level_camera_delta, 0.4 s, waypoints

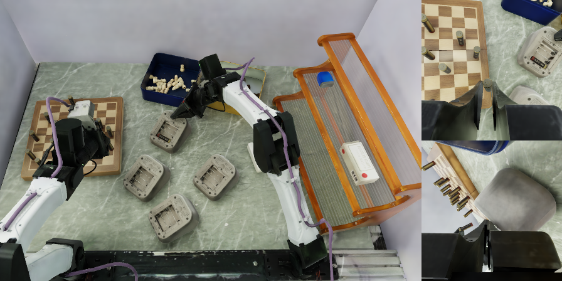R -72 888 627, -71 69 10, 62 69 -37, 0. L -265 839 497, 12 50 86, 98 -22 -1, 13. Camera 968, 4 86 51, 100 -5 0

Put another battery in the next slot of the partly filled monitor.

R515525495498501496500 L552505515432449448487
